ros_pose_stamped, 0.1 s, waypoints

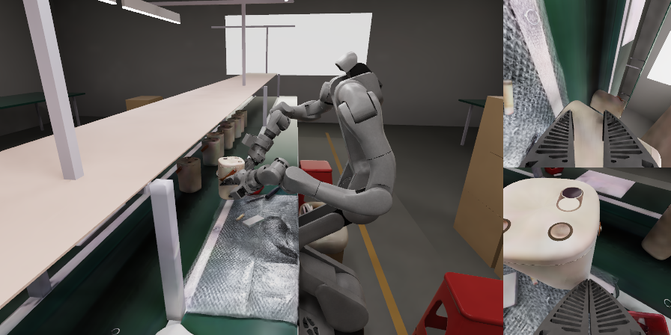R 433 -106 121, 54 29 -79, 50 -86 3, 0. L 461 33 122, 66 -57 -49, 60 0 80, 54. Camera 189 1217 665, 13 -93 -34, -99 -14 0
right_pose: {position: {x: 0.4333, y: -0.1060, z: 0.1213}, orientation: {x: -0.913, y: -0.251, z: -0.313, w: 0.071}}
right_gripper: {position: 0.0000}
left_pose: {position: {x: 0.4612, y: 0.0332, z: 0.1219}, orientation: {x: 0.699, y: 0.507, z: 0.116, w: 0.491}}
left_gripper: {position: 0.0542}

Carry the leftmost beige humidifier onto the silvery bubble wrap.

right_pose: {position: {x: 0.3551, y: -0.0957, z: 0.1185}, orientation: {x: -0.909, y: -0.265, z: -0.311, w: 0.085}}
left_pose: {position: {x: 0.3750, y: 0.0280, z: 0.1137}, orientation: {x: 0.692, y: 0.514, z: 0.116, w: 0.493}}
